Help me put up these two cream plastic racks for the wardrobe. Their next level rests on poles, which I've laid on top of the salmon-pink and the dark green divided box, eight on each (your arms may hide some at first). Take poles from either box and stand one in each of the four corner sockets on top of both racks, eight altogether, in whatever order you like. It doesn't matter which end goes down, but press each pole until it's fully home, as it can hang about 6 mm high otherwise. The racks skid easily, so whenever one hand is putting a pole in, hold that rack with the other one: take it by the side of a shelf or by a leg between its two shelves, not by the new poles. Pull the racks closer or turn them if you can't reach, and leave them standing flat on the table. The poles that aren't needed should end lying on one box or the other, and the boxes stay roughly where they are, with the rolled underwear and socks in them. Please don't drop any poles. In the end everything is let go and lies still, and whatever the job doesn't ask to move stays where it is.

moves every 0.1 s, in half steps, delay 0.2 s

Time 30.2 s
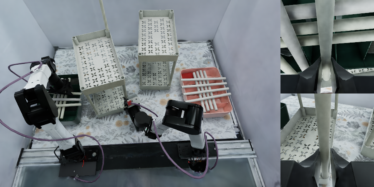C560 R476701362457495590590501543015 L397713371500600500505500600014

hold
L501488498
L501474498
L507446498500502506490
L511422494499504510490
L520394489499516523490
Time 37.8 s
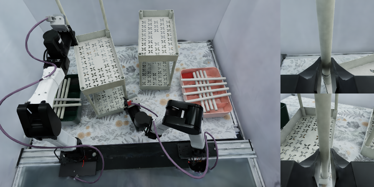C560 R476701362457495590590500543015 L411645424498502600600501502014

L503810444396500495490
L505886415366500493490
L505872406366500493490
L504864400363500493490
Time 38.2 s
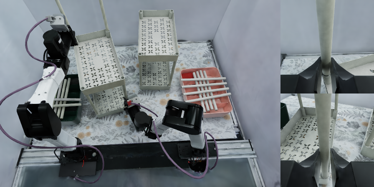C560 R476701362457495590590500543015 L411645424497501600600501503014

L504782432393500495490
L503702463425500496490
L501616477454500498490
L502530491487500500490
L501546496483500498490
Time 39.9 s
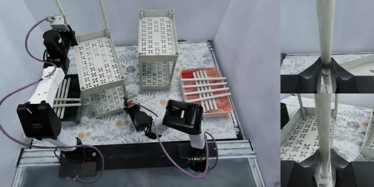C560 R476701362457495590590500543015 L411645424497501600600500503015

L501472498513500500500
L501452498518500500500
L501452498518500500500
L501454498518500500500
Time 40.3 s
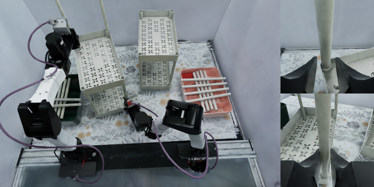C560 R476701362457495590590500543015 L411651424497507600600500503034

L500450487517500502500
L501450474517500502500
L499448443511498502500
L495442417507494501500
L482448405496482499500
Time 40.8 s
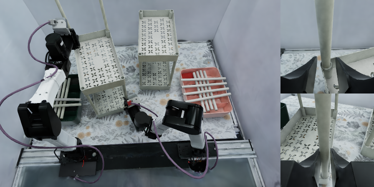C560 R476701362457495590590500543015 L411651422497506600600500503034

L470466403481472497500
L460502412461458493500
L449532419445448490500
L443542422439442485500
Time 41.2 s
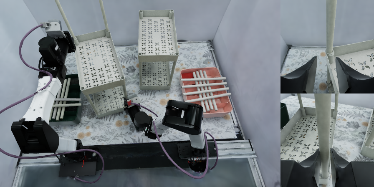C560 R476701362457495590590500543015 L409644408488510599599499512034

L442550418438436480500
L444568418434434475500
L450582417433434471500
L458590414435434468500
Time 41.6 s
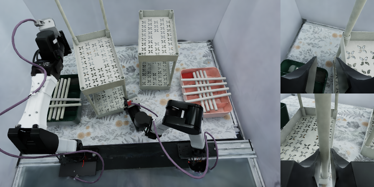C560 R476701362457495590590500543015 L403646399466535587592497538034

L464590408438434465500
L469588404443432462500
L475586404449432458500
L475586404453430454500
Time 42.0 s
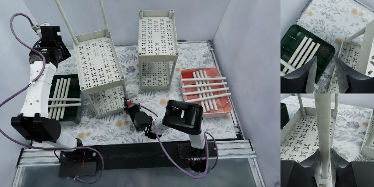C560 R476701362457495590590500543015 L399660389453567557576497565034

L479584405457430452500
L488584410462432449500
L498582416466434444500
L503584420472434441500
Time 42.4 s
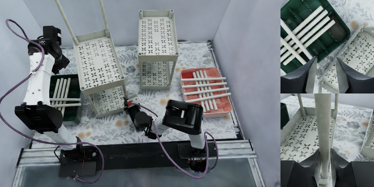C560 R476701362457495590590500543015 L395672378457586527550498587034

L507592422474434438500
L512598425478440436500
L517594435484444439500
L516580453495454448500
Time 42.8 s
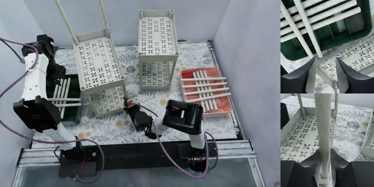C560 R476701362457495590590500543015 L394685369474596506523500597034

L515566473504464459500
L514544493511476472500
L510528504510486482500
L506508508511492491500
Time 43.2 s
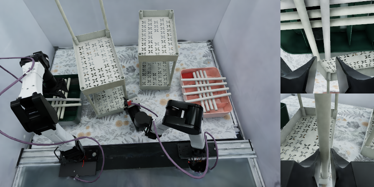C560 R476701362457495590590500543015 L395700361496600496503504600034

L502496504508496494500
L500492497504496495500
L500490494
L501490490
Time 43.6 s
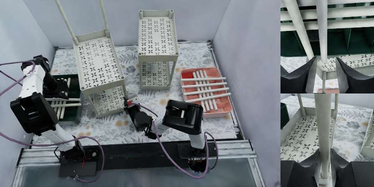C560 R476701362457495590590500543015 L396702363499600500501500600034

L501490490
L501490490
L501492493
L502496494
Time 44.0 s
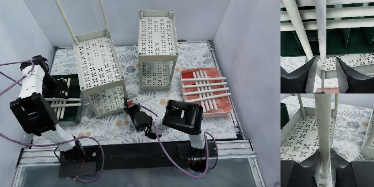C560 R476701362457495590590500543015 L396701363499600501500499600034

L502498494
L502500494
L501500496
hold
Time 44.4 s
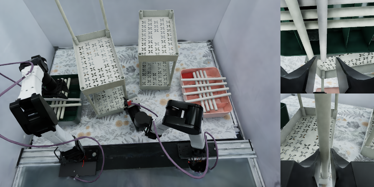C560 R476701362457495590590500543015 L396701363500600501500499600034

hold
hold
hold
hold
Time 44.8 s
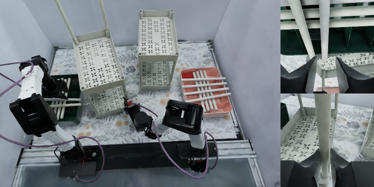C560 R476701362457495590590500543015 L396701362500600500500500600034

L503510500502502501495
L508518499502502501495
L510536498
L511548502502504501500
L506548508504504501500
L503542515506504502500
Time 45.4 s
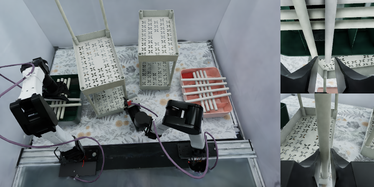C560 R476701362457495590590500543015 L397705360501600497500503600030

L501538517507504504500
L501538517507504504500
L503536515506504502500
L503532515506504502500
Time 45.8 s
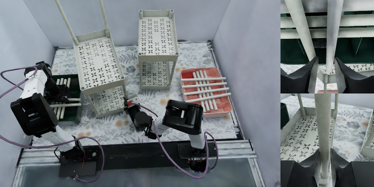C560 R476701362457495590590500543015 L397711360501600499500501600030

L503524515
L504520511
L505510510
L505504507
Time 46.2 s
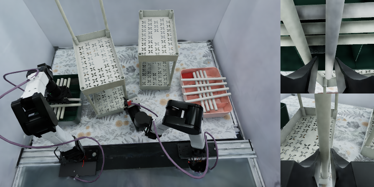C560 R476701362457495590590500543015 L397712360500600500499500600030

L506504505500504500471
L505504507500504500471
L503504508502504501482
L505504507502504501487
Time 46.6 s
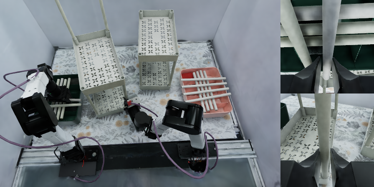C560 R476701362457495590590500543015 L397713361500600500500500600014

L505504507502504501487
L505504507502504501487
L503504508
L502504507
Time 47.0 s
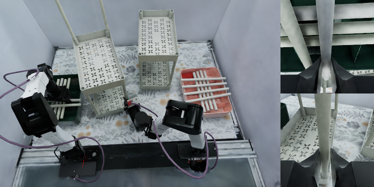C560 R476701362457495590590500543015 L397713361500600500500500600014

L502504504
L499504502
hold
hold
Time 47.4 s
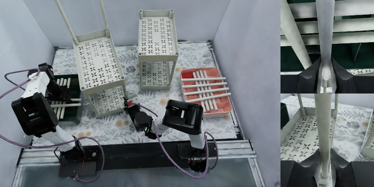C560 R476701362457495590590500543015 L398713361500600501501499600014

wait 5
L500490497
L501478498
L505450497499502504490
L508420497501504508490
L517384486502520523490
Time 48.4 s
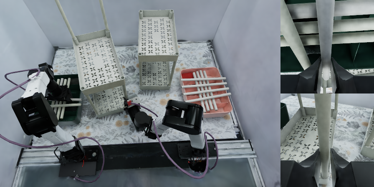C560 R476701362457495590590500543015 L398711362500600501502499600014

L525358471504534532490
L529346454506548542490
L527346441508558546490
L524362433509562548490
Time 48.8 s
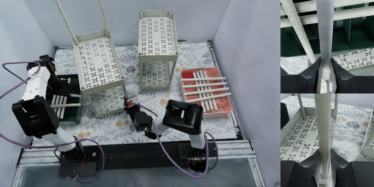C560 R476701362457495590590500543015 L403693362487599507519496598014

L522374432509564548490
L522382437512566547490
L523384446518566547490
L525386453525566545490
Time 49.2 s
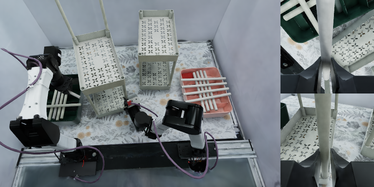C560 R476701362457495590590500543015 L409677355474595518548496588014

L525390456529566543490
L528392461534564540490
L530394465538562538490
L534398473542560534490
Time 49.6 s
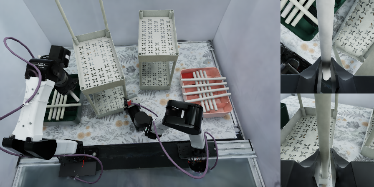C560 R476701362457495590590500543015 L418663349469586541577497564014

L537400479546560529490
L539402486550558525490
L543400493555558519490
L550398503559556511490
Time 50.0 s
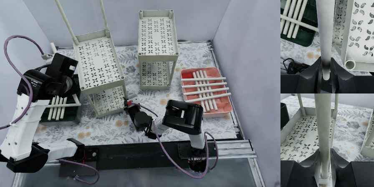C560 R476701362457495590590500543015 L427651344478573565595500532014

L553396512561556505490
L558398518564554500490
L564404521562556495490
L571406527563556488490
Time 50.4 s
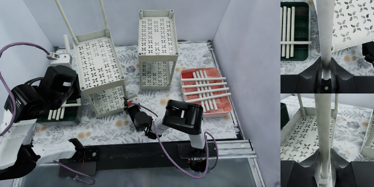C560 R476701362457495590590500543015 L436641341501555583600501498014

L577400530564560484490
L592398534563566476490
L600392534566570470490
L615394544564570466490
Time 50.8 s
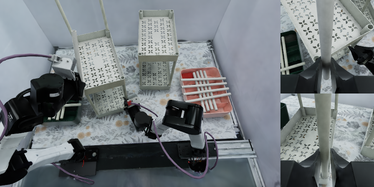C560 R476701362457495590590500543015 L445634344530532590595501468014

L628392545563572464490
L638398548557564465490
L640406549552554468490
L624432543539538476490
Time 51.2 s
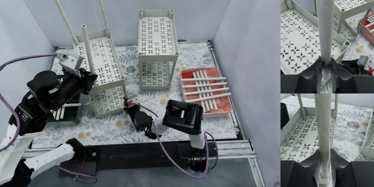C560 R476701362457495590590500543015 L458630351553515584585499447014

L602452538531526479490
L572466520524516484490
L548472512522510484490
L529466504520506486490
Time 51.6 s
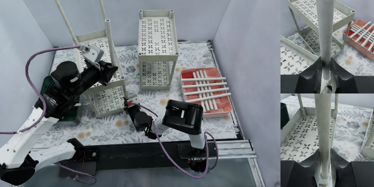C560 R476701362457495590590500543015 L476634360565510575576499435014

L519468503519504487490
L511464502518502489490
L508458499518502489490
L506452500516502487490
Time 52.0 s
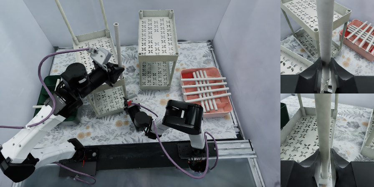C560 R476701362457495590590500543015 L479637361567508574574499433014

L503452500516500487490
L503454500515500489490
L501454498515500489490
L501458498513500491490
